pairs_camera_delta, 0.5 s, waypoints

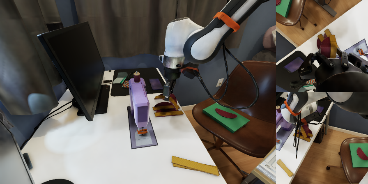R 162 21 632, 3 83 55, -47 50 -73, 69. Camera 460, -2 -83 -55

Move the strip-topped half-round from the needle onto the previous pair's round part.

position x=-9 y=-27 z=+58 rotation rx=-0.6 ry=-21.9 rz=-14.2 grip=-11
